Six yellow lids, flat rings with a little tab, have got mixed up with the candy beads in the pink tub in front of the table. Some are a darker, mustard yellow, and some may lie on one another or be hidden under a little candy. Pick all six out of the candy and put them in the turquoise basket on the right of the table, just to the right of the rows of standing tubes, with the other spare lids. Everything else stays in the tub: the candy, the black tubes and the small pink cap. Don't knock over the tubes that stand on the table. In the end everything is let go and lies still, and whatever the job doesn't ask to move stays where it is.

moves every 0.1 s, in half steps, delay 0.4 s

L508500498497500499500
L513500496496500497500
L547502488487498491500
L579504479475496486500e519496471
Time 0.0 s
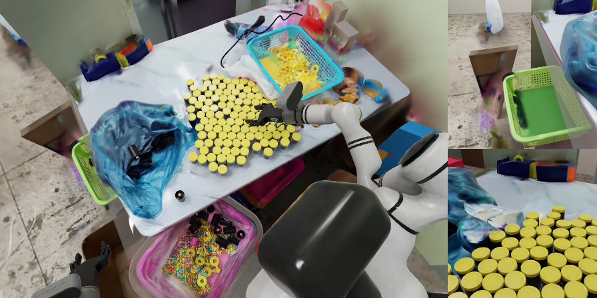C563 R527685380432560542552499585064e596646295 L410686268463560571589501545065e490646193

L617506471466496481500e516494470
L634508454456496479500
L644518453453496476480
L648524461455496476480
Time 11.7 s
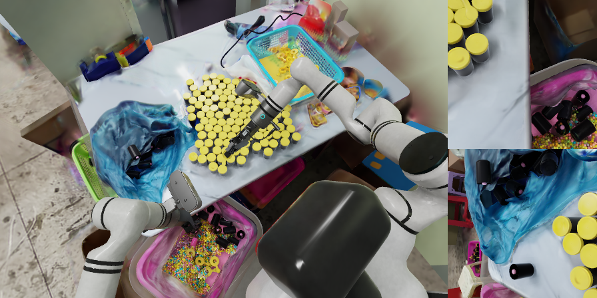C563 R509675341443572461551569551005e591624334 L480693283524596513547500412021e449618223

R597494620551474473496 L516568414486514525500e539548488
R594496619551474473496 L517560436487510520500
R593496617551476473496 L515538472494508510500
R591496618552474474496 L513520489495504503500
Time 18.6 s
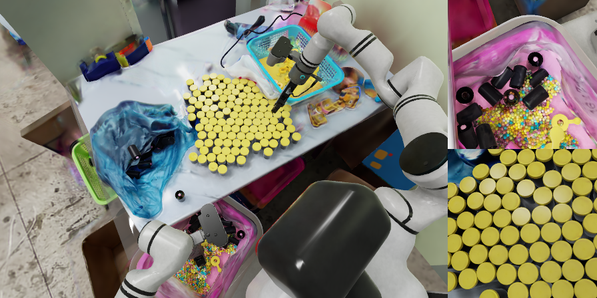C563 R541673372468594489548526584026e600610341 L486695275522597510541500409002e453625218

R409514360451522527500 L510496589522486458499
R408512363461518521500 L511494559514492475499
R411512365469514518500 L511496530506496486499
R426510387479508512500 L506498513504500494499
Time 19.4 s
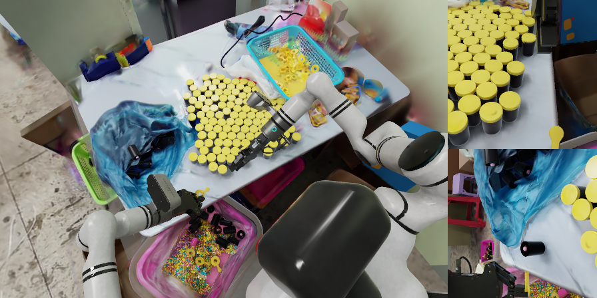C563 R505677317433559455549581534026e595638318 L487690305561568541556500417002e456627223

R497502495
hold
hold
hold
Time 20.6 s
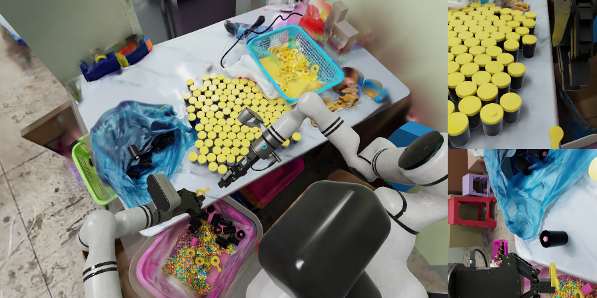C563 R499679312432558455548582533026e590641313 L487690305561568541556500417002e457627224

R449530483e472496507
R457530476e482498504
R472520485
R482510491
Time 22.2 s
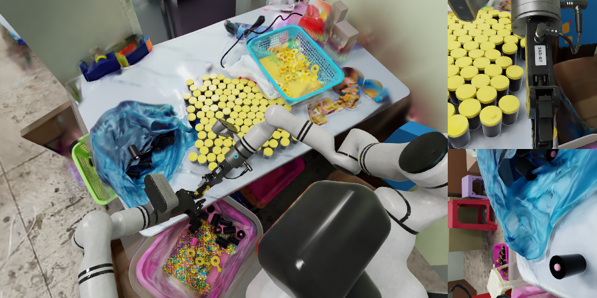C563 R484688310432557454548582531005e583638319 L485686304561568541555501417014e455626222

R601452637534484483496 L465568388466512548500
R601450637542480477496 L461582385463512552500
R600454640551478473496 L462586383463514552500
R601462642556476473496 L464584386466514553500
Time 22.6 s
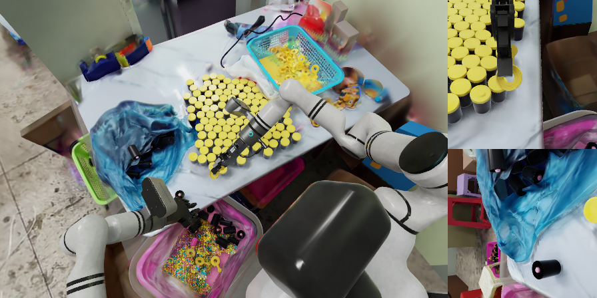C563 R499679330437563456549577540005e588630329 L481688291550582528552498415014e452624217

R602478639557472470496 L471578405468512547500
R604490638558474469496 L479572426471512541500
R601494637558474469496 L486546462482508527500e530526525
R602496639558474469496 L493526486491504513500e523520515
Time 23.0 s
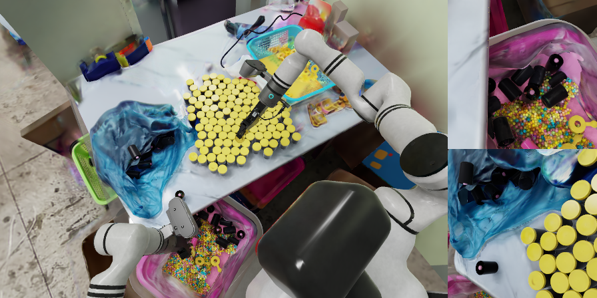C563 R519671356456585472550550571005e591613342 L474705267517598501546493412014e451624216

R602496639557474472496 L495512498498500505500
R605496636557474472496 L496504497
R611498635557476470496 L495502498
R607498635555476471496 L495500498
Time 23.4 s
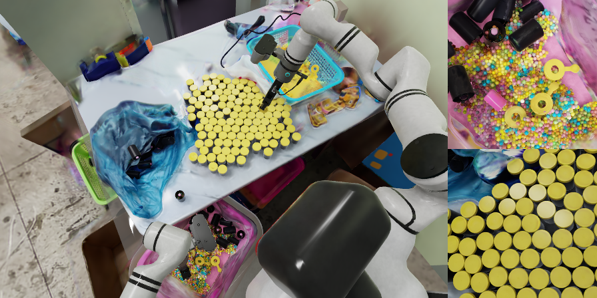C563 R540671384479598503538506592005e595603345 L472715258498599487543489410014e455628219

R605508631548478474496 L495500498
R601516624542480477496 L495500498
R588530602530488485496e518532482 L496502497
R570542579522492489496e500536487
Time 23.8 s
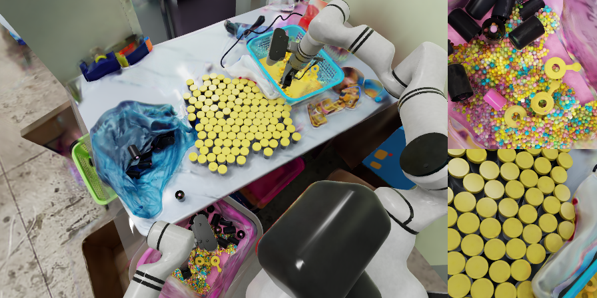C563 R562670415494590543513458590005e604602343 L472716258497599487543489410014e456628219

R538540546511496495496
R517528521505498497496
R502510508
R500502504
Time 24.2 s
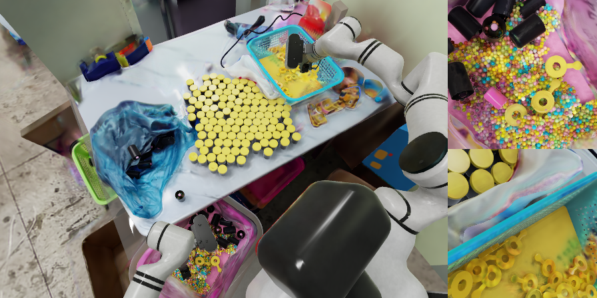C563 R577675433499580559500441580005e607605341 L471716257497599487543489410014e456628219

hold
hold
hold
hold
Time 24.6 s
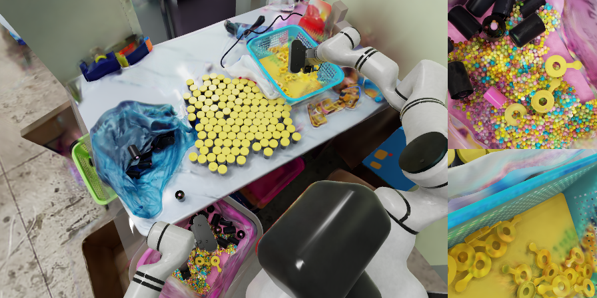C563 R579679436499579561499439579005e606608340 L471716257497599487543489410014e456628219

hold
hold
hold
hold
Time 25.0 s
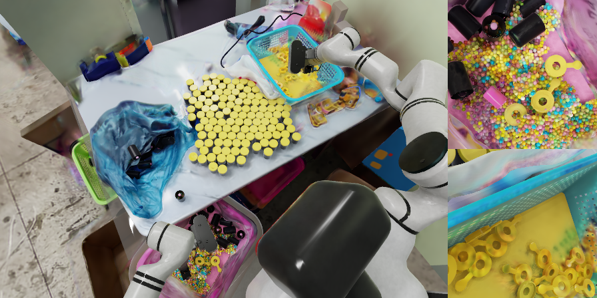C563 R579679436499579561499439579005e606608340 L471716257497599487543489410014e456628219

R500506500 L504500503498500501510
R500514500 L507502505496500500510
R499540498 L521518512492500502500
R496560497 L535534516489502501494
R496574496 L545550518489502501494
R492572497 L542558517489502501500
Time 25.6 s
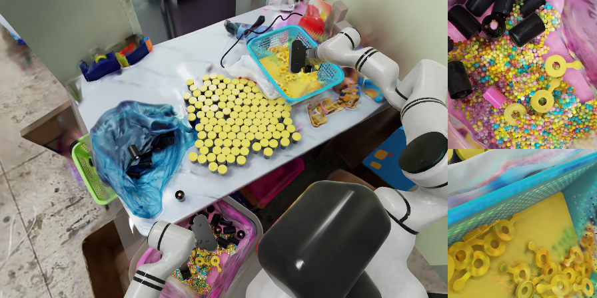C563 R580681436499579562499438579006e605609340 L472717258496599484544488411023e459629223

R492564497 L540560514489502501500
R492554497 L537558513489502501500
R492530497 L527550505493502499500e544498545
R492514497 L518544500e528498526
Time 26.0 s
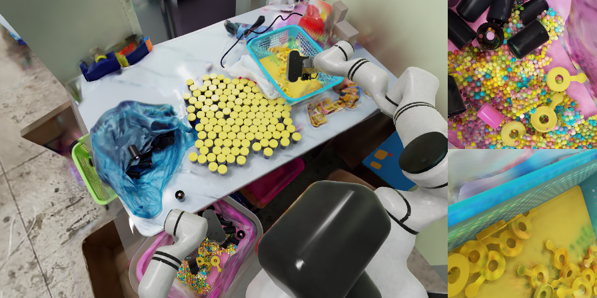C563 R580693436500579562499438579006e602613339 L478726260495597477544481412018e466631231

R493502499500498500522 L505530497
R495502498500500500522 L504518496
R497476499500500500517 L505512497
R497452499 L502512495
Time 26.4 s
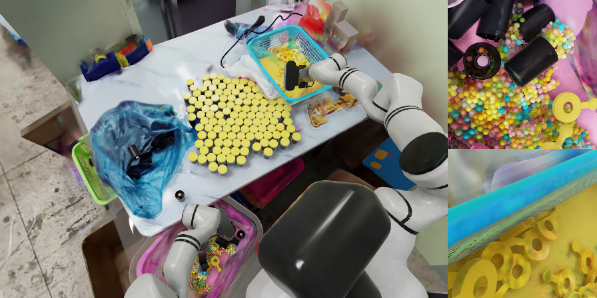C563 R580699436500579561499439579006e598616339 L482737260494596472543477413018e474633239

R504424503 L501508497500500500492
R510414502 L501506497500500500492e496490511
R509428505 L500502500500500500485e495488513
R508450503 L499498503500500500489
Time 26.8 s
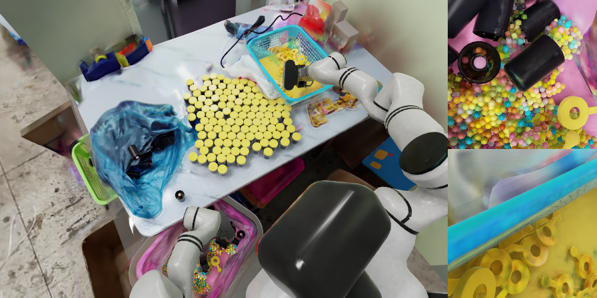C563 R578693435499579561499439579026e601614339 L482740260494596472543477413017e476633240

R504478498 L497494504
R503490501 L502490504
L500488504
L500486504
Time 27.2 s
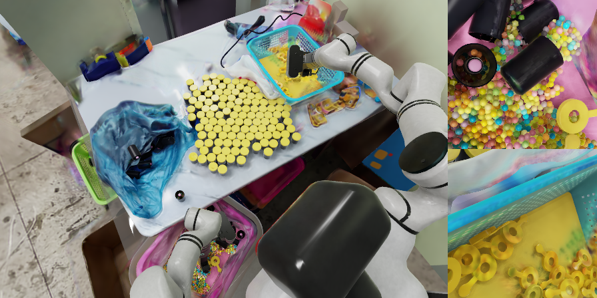C563 R579681436499579561498439579026e605609340 L483740260494596472543477413003e475632241

L499490503
Le494490510
Le495490509
hold
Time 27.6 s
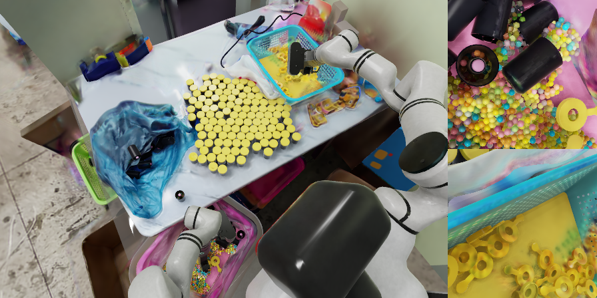C563 R579680436499579561498439579026e606609340 L483738260494596472543477413003e475631241

hold
hold
R496496496498500501500 L499500498
R493490490 L498500496
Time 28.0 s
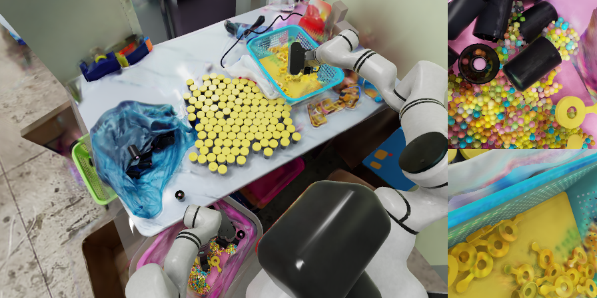C563 R579680436500579561499439579026e606609340 L483738260494596472543477413003e474630241

R475478463492504506500 L496494493
R462472436486508507500 L496488491
R441470407475512512500 L492462493
R430474385466516517500 L494440496
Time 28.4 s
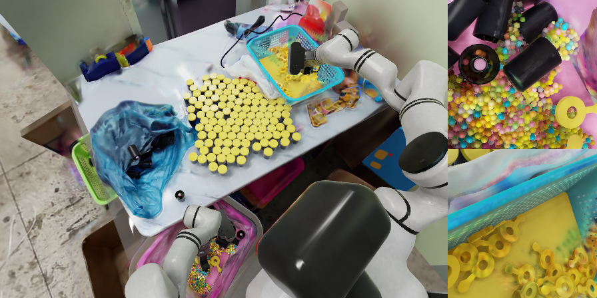C563 R578679433499580560500440580026e607607340 L483737260494596472543477413003e472630241

R418482375458520523500 L493412504503498496498e437454493
R415492372452522526500 L493394508507498492498e428446484
R414496371446524527500 L492386538522492476498
R410498368445524529500 L499388565535486458498
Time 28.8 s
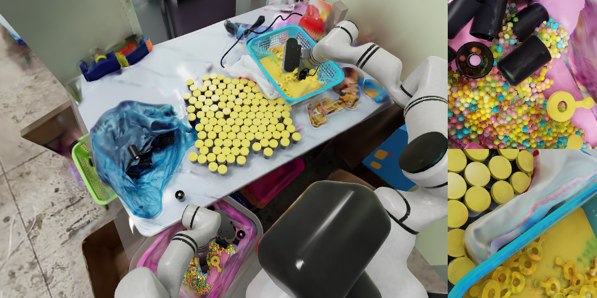C563 R568675416497589546513455588026e607605341 L483731259495596472543477413003e467627239

R412500367445526529500 L497392593545482447498
R414502366445526529500e472538494 L504394607550480439498
R414502366445526529500e475550486 L507418615551476437498
R412504363443524530500 L509442614550476435498
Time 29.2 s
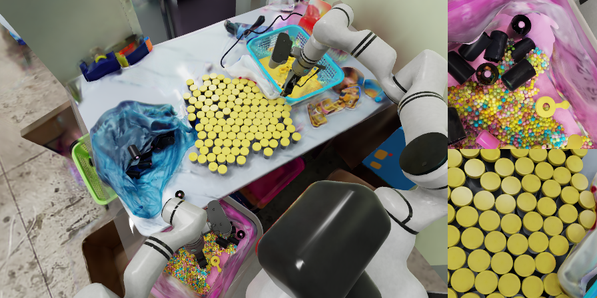C563 R551673390484598513535493593026e601605343 L484708268514598487543483411002e454619231

R416508361443524528500 L513472603544480440498
R415510364443526530500 L519488598541482444498
R415512364449524527500 L521498565526488463498
R416512365452524526500 L519496535512494479499
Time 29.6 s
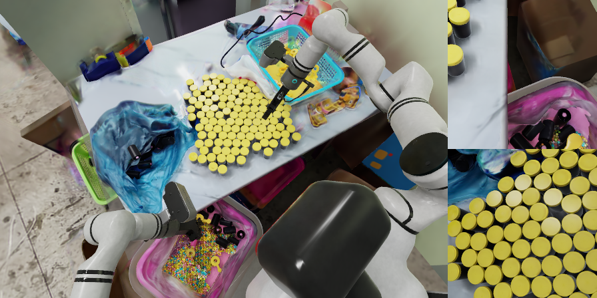C563 R532673360460589478551542575026e597615339 L485690294557576531550498413002e450620221

R416510365460518522500 L512494516505500491499
R418512371467514519500 L504498504
R430510390479508512500 L504498500
R445510411487506506500
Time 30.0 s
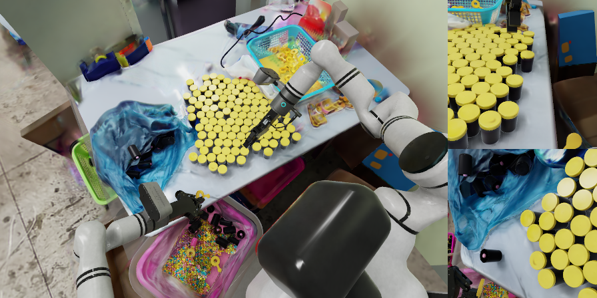C563 R517674337442571460552570549026e596627330 L488689306569556546555501417002e455625224

R465506448495502503500
R482504473
R494502492
R496500493
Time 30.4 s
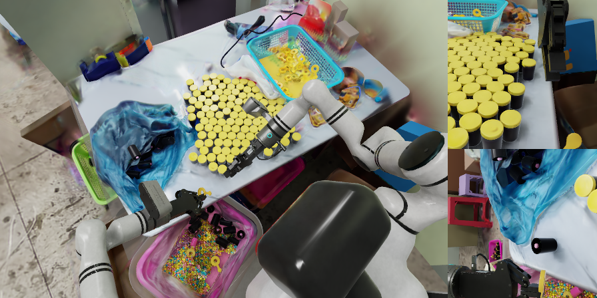C563 R503676315433558455548581533026e595638317 L488689306570555546555500417002e456625226

hold
hold
R491504500
R484508503
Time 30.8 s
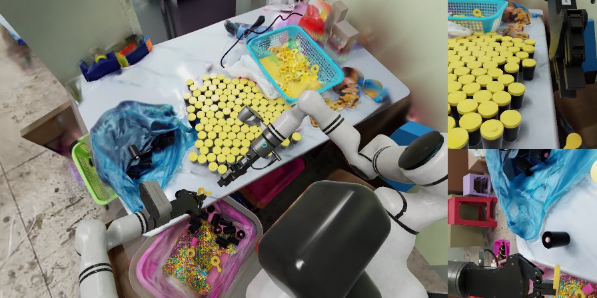C563 R501677312432558454548582532026e593640314 L488689306570555546556500417002e456625226

R462518505499500503500
R446528504
R440532496
R438532492
R446532482
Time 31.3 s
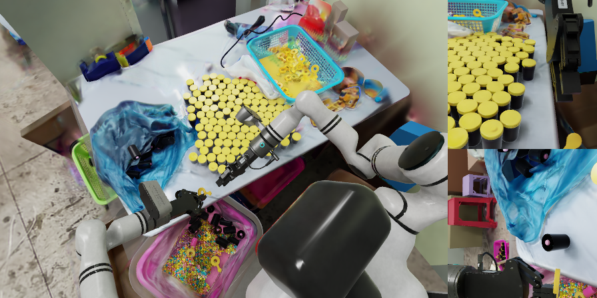C563 R498679313432557455547582532026e590641315 L488689306570555546556500417002e456625225

R455530473e479500502
R471522477e494498505
R484510490
R492504497500502500475 L502496504
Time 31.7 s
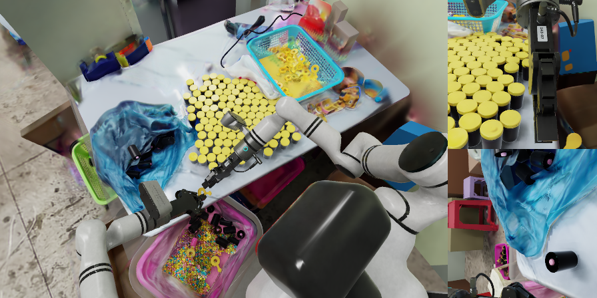C563 R486686312431557455547582532026e583641315 L488689306570555546555500417002e456625225

R495502498500500500475 L504494503
R498502496500500500485 L502496504
R498500496500500500494e506494513
R498500496500500500494e510492515 L495494498502498499514
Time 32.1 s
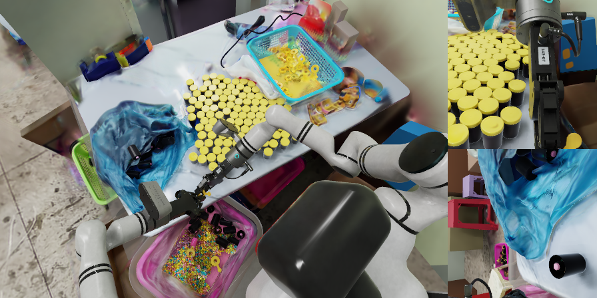C563 R483688310431557455547582531016e581640316 L488689306569555546556499417002e456625225

R499498498500498500494 L491490495502498499513
R506492508 L479484490500500500510
R515486517 L466488481
R541476551 L471492472492492506500
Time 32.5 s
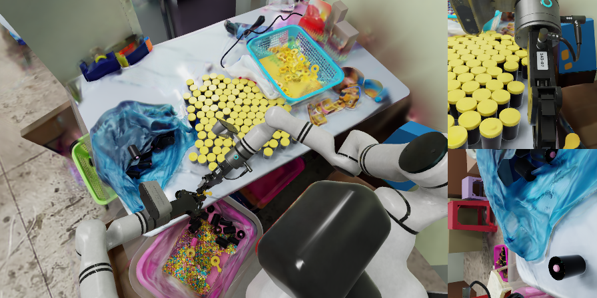C563 R483689309431557455548582532006e582640317 L488689306570555546555500417004e455625225

R562462576504500498500 L481498461487486509500
R585458610513498494496 L491532427471474519500
R599456620518492491496 L496560402458462527500
R602454630528488484496 L503588380452458533524
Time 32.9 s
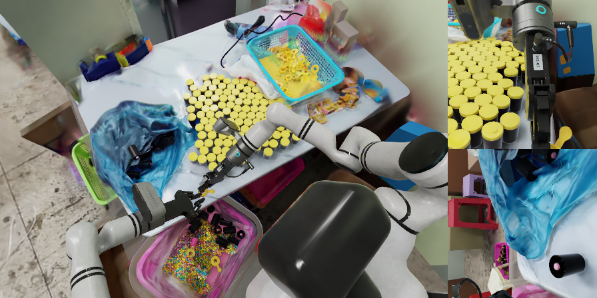C563 R486685312432556453546583532006e584637321 L485684304570555547557498418014e453625219

R602452630535484481496 L500604377451456535524
R600456631545480478496 L503610376451456535516
R603466632549480473496 L503606380451456535500e550546475
R604480634553478472496 L508598389457464530500e566560490
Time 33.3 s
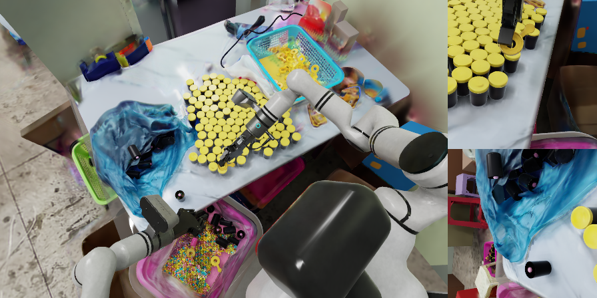C563 R507676337440568457549573547006e591625333 L488696283546579541579485440029e453626200

R606492633555476471496 L513590400461468526500
R606496633555478471496 L508560431475478517500
R605496631553478472496 L506532463489490510500
R604498634553476472496 L497514486496494504500
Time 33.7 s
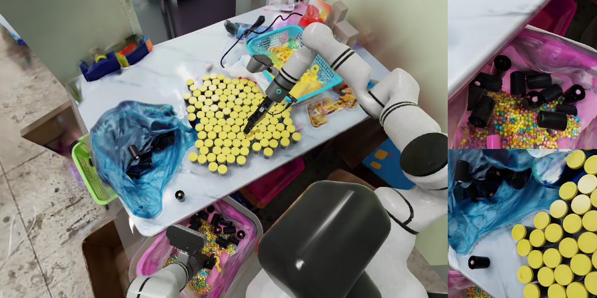C563 R525671360457586473549548573006e594611342 L490715261519596522594488469038e459630193

R605498631554476473496 L496506493
R607498630554478473496 L493502499
R610498629553478472496 L493502499
R608498629551478473496e544508481 L493502499
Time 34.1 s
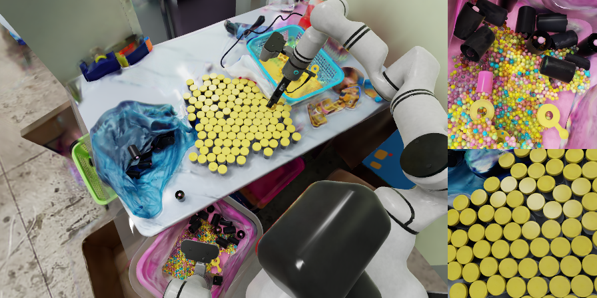C563 R545671385477597502538507592006e599602345 L492723251511599511598492481038e466636192

R609498627549478473496e542516477 L493502499
R604510620543482479496 L493502499
R600520618536484482496 L496502500
R585532596525490488496
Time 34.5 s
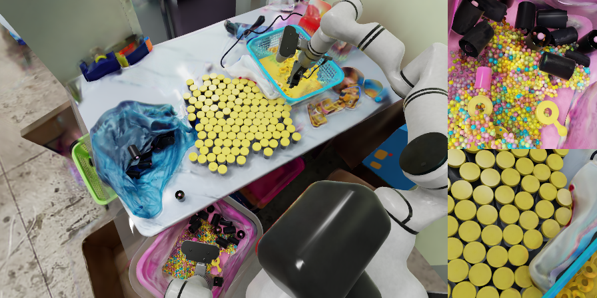C563 R566670411492593535519467592006e606601343 L492723251511599511598492481038e467637192

R567540576518494491496
R535534548511496495496
R511520526506498499496
R496502515
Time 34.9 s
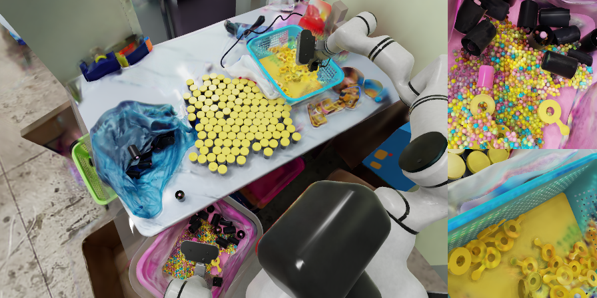C563 R586674434498582557502443582006e610605340 L491723251510599511598492481038e467637192

R500496509
R500490509
R500492509
R502492508
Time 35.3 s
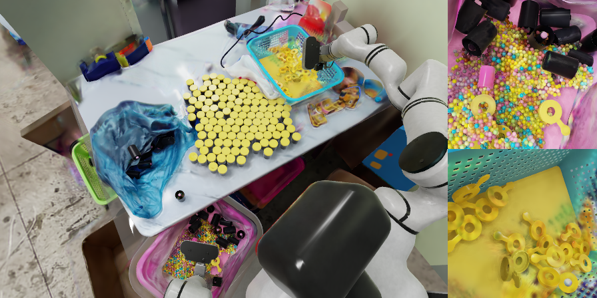C563 R591680440499580560499440580006e607607340 L491723251510599511598492481038e467637192

R501492506
R502494504
hold
hold
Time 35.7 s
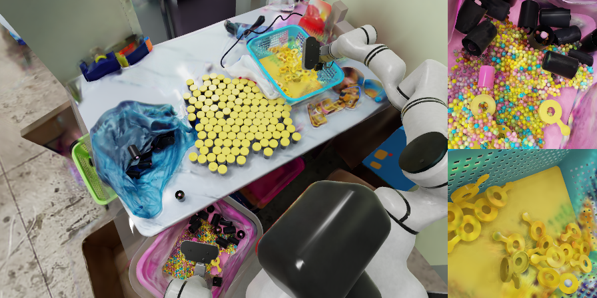C563 R591680441499579561499439579006e607607340 L491723251510599511598492481038e467637192

hold
hold
R500508500 L501506506499490503507
R500516500 L504514513498480505507
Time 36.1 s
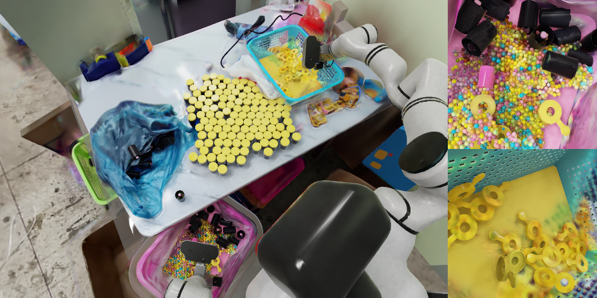C563 R591679441499579561499439579005e607607340 L491723251510599511598492481038e468638193

R500542500 L512532530493456508505
R497560504 L519548542488436512500
R495572498 L526554552488434512500
R492572497 L528554553490436512500e568522593
R492564497 L519550538495458507500e531506572
R490554498 L511544528500486504500
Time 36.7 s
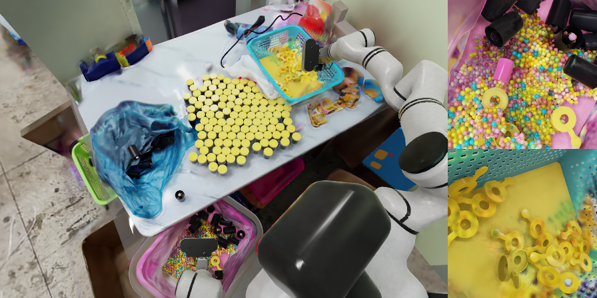C563 R592686442499579562498438579005e603609341 L491730255499600507599500513044e476642200

R487528500 L502532508
R486512498498504505496 L501518506e481492520
R493500504499500503522 L499510503e472490520
R500504500498500501522 L494506501
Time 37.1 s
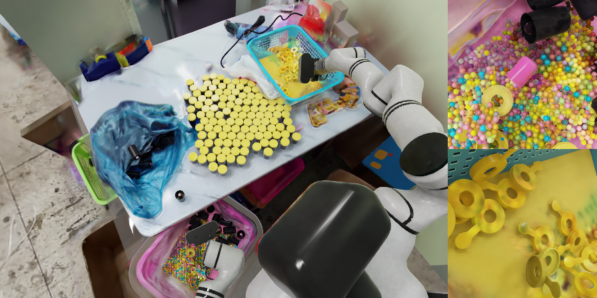C563 R593698442500579562497438579005e593612342 L494741262492600500590507544045e485646213

R500480500498500501517 L497502499498500501478
R500454500 L500500500499500498478
R498422505 L502496499499500498485e470488517
R515420490499496494500 L500494500500500500490e463484520
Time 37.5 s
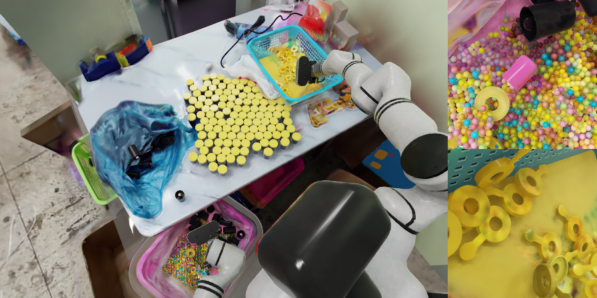C563 R591699442499579562499438579023e591612343 L495744263492600501590507544045e483645216

R526434494499498494500 L495490503501502502490
R512450501 L499490503500500500490
R508478498 L500494500
R507492501 Le485492510
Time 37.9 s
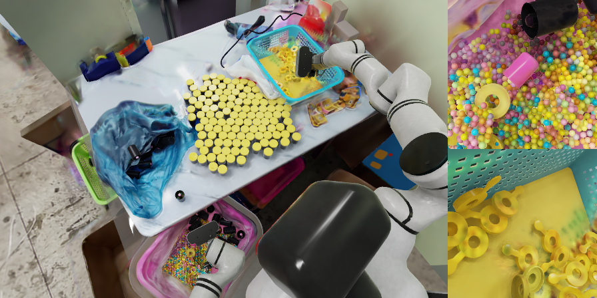C563 R589687441498579561500439579026e600610341 L495743262492600500589507544033e480644218

R504500498 Le487492509
hold
hold
hold
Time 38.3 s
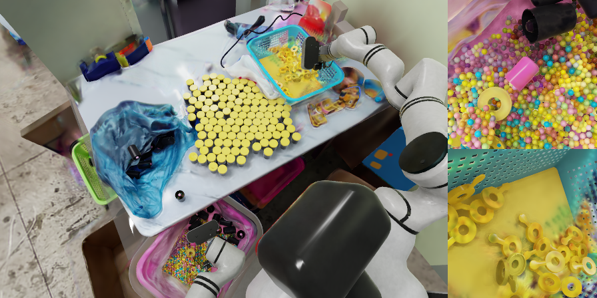C563 R591681442498579561499439579026e606607341 L495742263492600500589507545033e478642219

R499496494 L502486499
R495490489497502499500 L502472499
R474480461490506503500 L499436498
R455470435486508507500 L499404498500502500490e455476509
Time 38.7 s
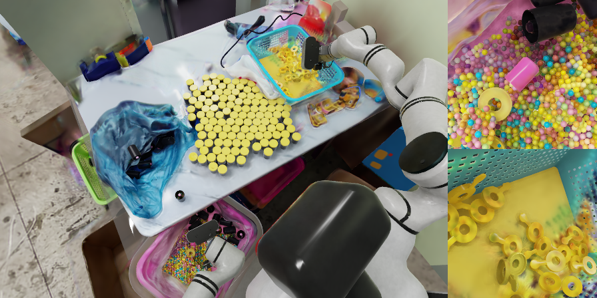C563 R591681442498579561499439579026e606607341 L495742263492600500589507544033e476642220

R432470402477510511500 L493388512506518499490e441464511
R426476378467514514500 L484386526513534498490
R410484368457518521500 L476384559523558493490
R405492366450522525500 L470384584530578489490
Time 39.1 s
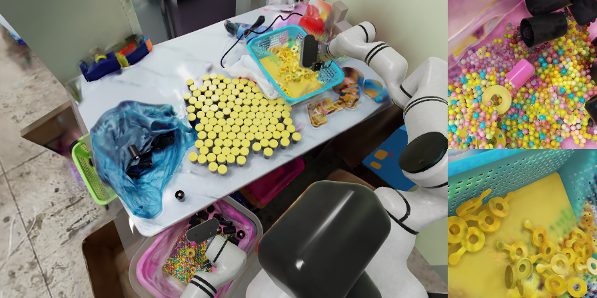C563 R584677434497582557505444582026e608605340 L496730263493600501589506544033e471639220

R400496364447524528500 L460388604535584489490
R397496363447524528500 L460396609534586488490
R401500362445526529500 L464428607533582486490
R437500417469514518500 L474466569521544492490e481472498
